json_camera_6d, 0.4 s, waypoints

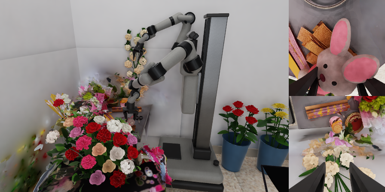R -66 -289 1390, -29 89 36, -95 -32 3, 34. L -98 170 1218, -4 97 23, 95 -3 30, 50. Camera 631, 0 -94 -34
{"right": {"position": [-0.066, -0.289, 1.390], "rotation": [-0.138, 0.337, -0.931, -0.948, -0.318, 0.026], "gripper": 0.034}, "left": {"position": [-0.098, 0.170, 1.218], "rotation": [-0.298, -0.236, 0.925, 0.954, -0.031, 0.299], "gripper": 0.050}}

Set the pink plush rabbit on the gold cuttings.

{"right": {"position": [-0.066, -0.289, 1.390], "rotation": [-0.138, 0.337, -0.931, -0.947, -0.320, 0.025], "gripper": 0.035}, "left": {"position": [-0.100, 0.170, 1.220], "rotation": [-0.300, -0.254, 0.920, 0.952, -0.023, 0.304], "gripper": 0.036}}
